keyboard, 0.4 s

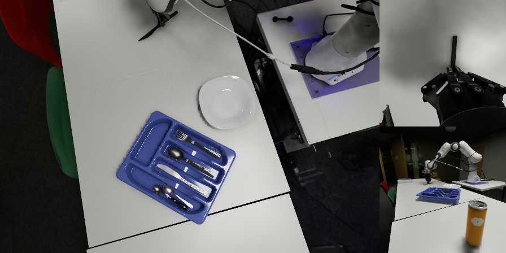R -118 803 645, 0 100 0, 68 0 -74, 13. Camera 817, 1 97 22, 100 -1 0

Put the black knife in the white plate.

> d2 r18 x12
